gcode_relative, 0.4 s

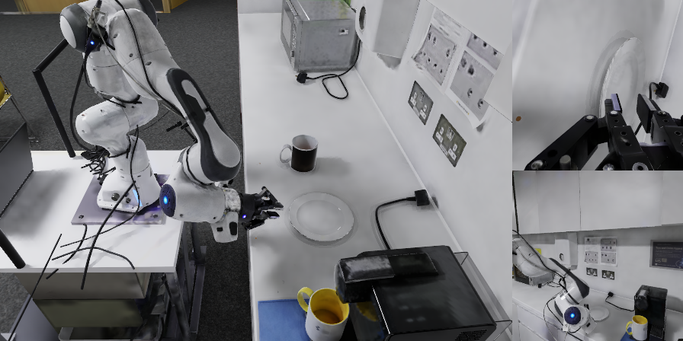R 474 -272 74, 73 40 -55, 46 30 83, 24. Camera 409 -950 819, 1 75 -66, 100 -1 0

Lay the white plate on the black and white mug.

G91 G1 X2.4 Y-6.1 Z-4.8 A1.1 B-0.4 C-1.2 S24.0
